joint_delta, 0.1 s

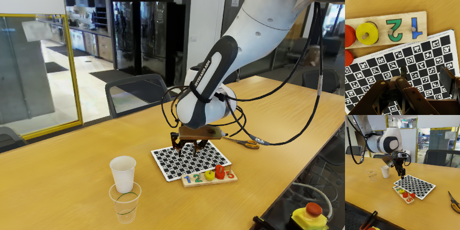R joints -5 19 -7 -136 0 162 29, 530 -124 99, 11 -6 -99, 66 75 3, 52. Camera 105 450 593, 60 -68 -42, -74 -68 4

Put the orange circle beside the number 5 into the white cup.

R442481509442514563416499
